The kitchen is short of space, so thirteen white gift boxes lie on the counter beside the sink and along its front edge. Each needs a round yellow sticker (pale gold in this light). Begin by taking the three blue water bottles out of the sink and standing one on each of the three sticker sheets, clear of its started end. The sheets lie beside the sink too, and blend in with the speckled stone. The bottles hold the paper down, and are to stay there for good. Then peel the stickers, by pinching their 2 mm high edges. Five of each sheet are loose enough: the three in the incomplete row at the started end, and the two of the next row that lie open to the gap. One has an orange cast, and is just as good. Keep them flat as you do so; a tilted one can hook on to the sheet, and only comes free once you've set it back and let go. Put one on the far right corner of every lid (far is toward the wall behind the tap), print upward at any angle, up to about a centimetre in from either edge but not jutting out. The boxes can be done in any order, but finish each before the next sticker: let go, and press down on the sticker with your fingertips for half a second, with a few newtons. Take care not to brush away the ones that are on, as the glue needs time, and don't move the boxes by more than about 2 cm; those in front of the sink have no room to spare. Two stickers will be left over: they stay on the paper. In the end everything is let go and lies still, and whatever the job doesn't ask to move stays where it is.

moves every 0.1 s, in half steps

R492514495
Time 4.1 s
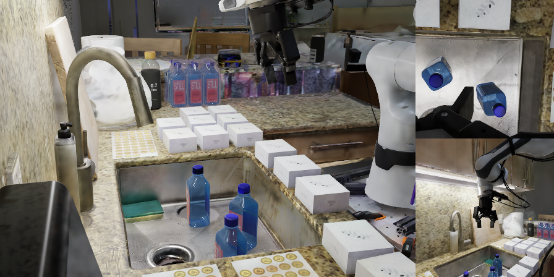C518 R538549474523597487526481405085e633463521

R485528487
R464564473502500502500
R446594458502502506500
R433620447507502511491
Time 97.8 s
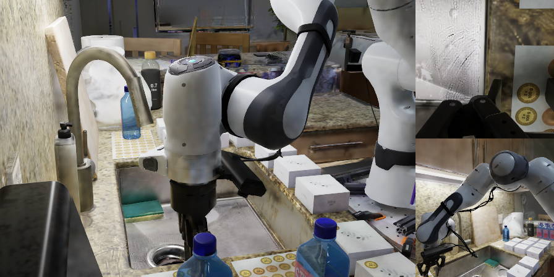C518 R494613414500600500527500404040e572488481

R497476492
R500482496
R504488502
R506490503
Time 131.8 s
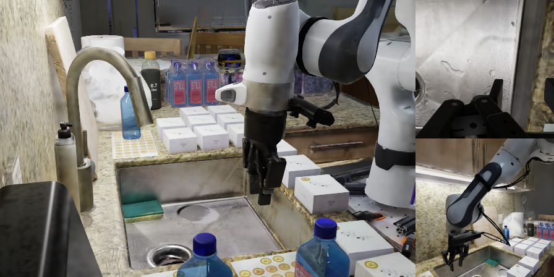C518 R522593436497600499528500404039e603466501

R452528335501506490500
R455548349503506492500
R467580390503504494500
R479602421505504494500
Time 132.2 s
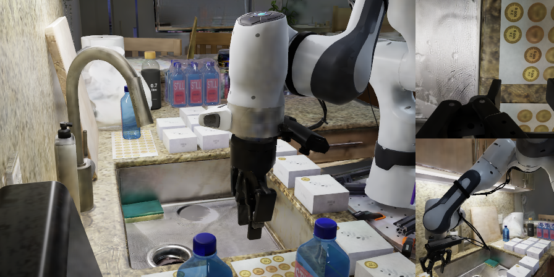C518 R517599417499600499528499404040e590473490

R490592453503504494500
R493574468502504496500
R496540476
R498512480
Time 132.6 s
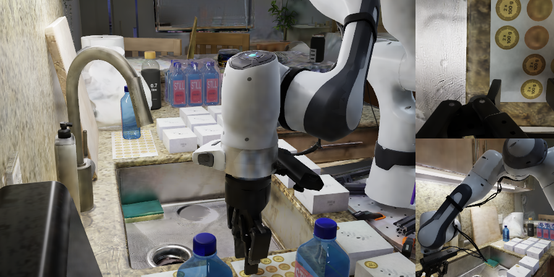C518 R515612414501600500528500404040e583479484

R499496482
R501490484
R503496486
R507504489
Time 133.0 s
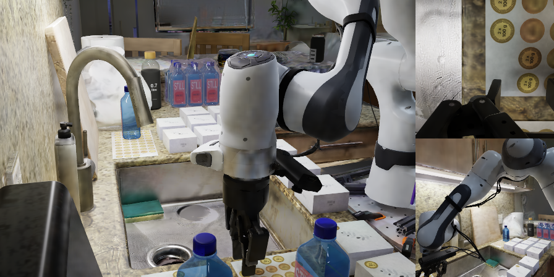C518 R514611413500600500527500404040e583479484

R507508493
R508512495
R506512496
R505510494
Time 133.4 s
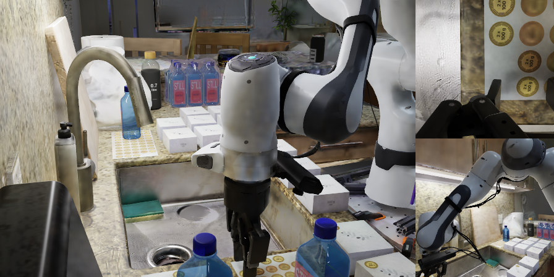C518 R515612413500600500526500404040e582480483

R503508494
R503506494
R503504494
R503502494
R503502492
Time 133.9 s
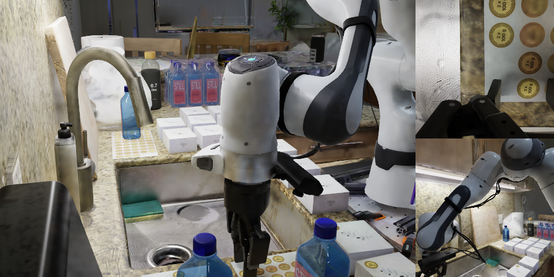C518 R515613413500600500526500404040e582480483

R503502494
R502502496
hold
hold
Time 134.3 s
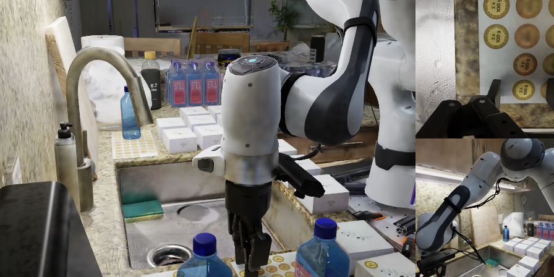C518 R516613412501600500526500403040e582480483

hold
hold
R500502502500500500469
R500504502500500500469
R500504502500500500471
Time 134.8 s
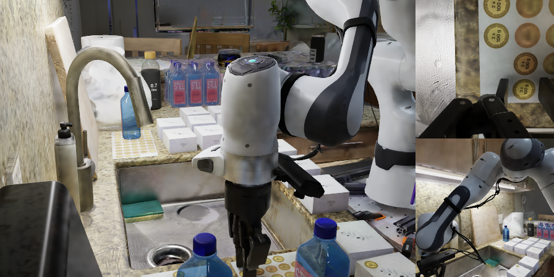C518 R515613412500600500526500403023e582480483

R500504500500500500481
R502504504500500500491
R500502504500500498491
R504492506500500498491
R509482509
R509468509
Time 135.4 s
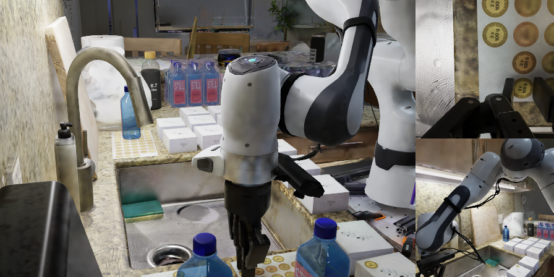C518 R515613412500600500526500403018e582480483

R509454509
R509436509
R509420509
R511414509
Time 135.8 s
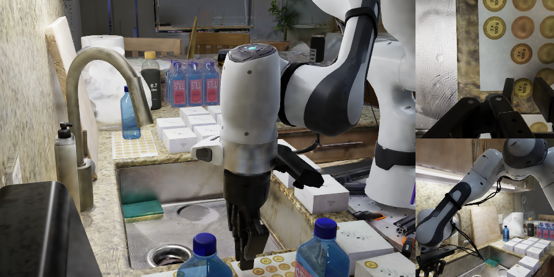C518 R514607412500600500526500403018e584478484

R515414509
R517430509
R519444508
R519462508
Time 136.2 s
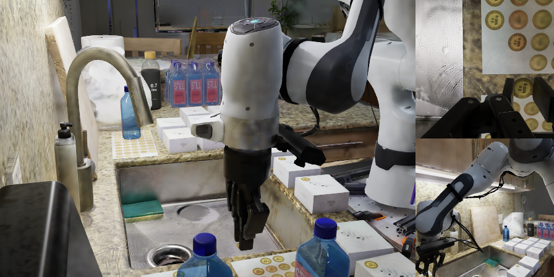C518 R514599412499600500526501403018e587476487

R519474506
R519482506
R519484506
R519484506
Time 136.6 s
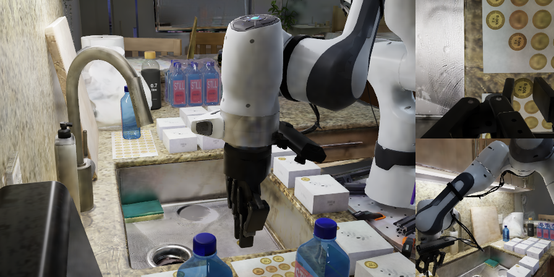C518 R514598412499600501526501403018e587475487

R518484504
R516484505
R512486503
R506492503
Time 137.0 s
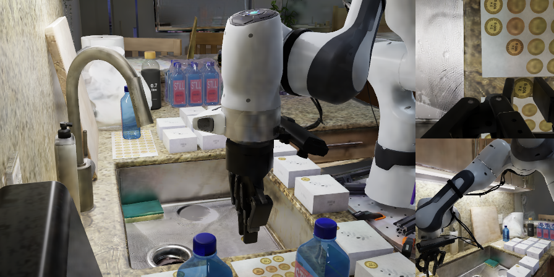C518 R516596412501600500526500403018e588474488

R504498504
R502504504
R502506504
R502504502
